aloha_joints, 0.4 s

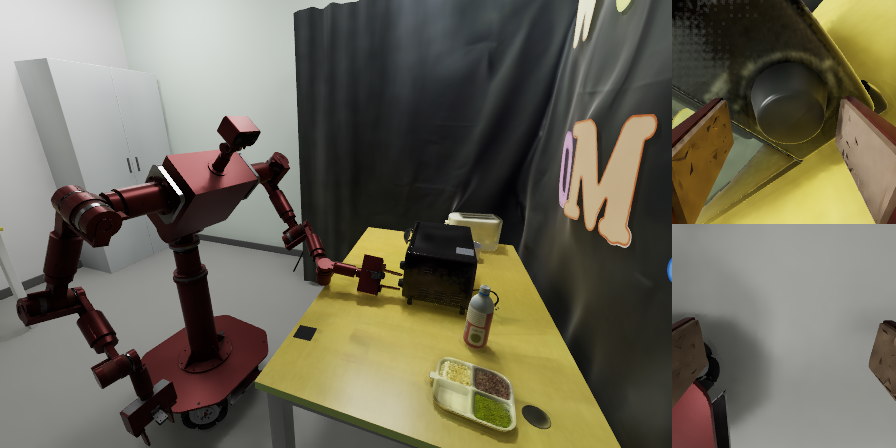R joints 117 -75 -87 -77 18 53 -9, 321 -412 -319, 12 -1 -99, 2 -100 1, 74. L joints -2 104 -28 -32 55 59 -59, 904 217 68, 95 28 -14, 9 -66 -74, 47. Base. Camera 1143 -726 641, -44 83 -34, 88 47 0
[-0.034, 1.810, -0.481, -0.551, 0.964, 1.031, -1.022, 0.63, 2.048, -1.311, -1.519, -1.335, 0.315, 0.919, -0.154, 1.00, 0.000, 0.000, 0.000]

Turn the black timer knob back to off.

[-0.063, 1.812, -0.401, -0.516, 0.894, 1.036, -1.060, 0.34, 2.048, -1.311, -1.519, -1.335, 0.315, 0.919, -0.154, 1.00, 0.000, 0.000, 0.000]
